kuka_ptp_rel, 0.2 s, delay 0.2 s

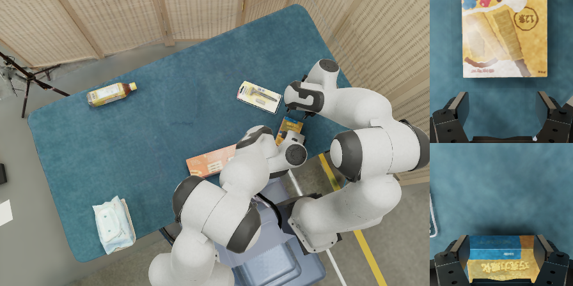R joints -14 11 -4 -142 10 142 -27, 410 -371 56, -15 15 -98, -70 -71 0, 59. L joints -31 23 -26 -133 42 162 -94, 269 -234 53, 15 -15 -98, -70 -71 0, 61. Camera 144 131 1342, 21 -9 -97, -37 -93 1

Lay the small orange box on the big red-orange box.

R: PTP_REL {A1 -0.12, A2 0.70, A3 0.05, A4 0.14, A5 0.24, A6 0.56, A7 -0.29}
R: GRIP(59.3)
L: PTP_REL {A1 -0.73, A2 0.58, A3 0.74, A4 0.45, A5 0.62, A6 -0.05, A7 -1.04}
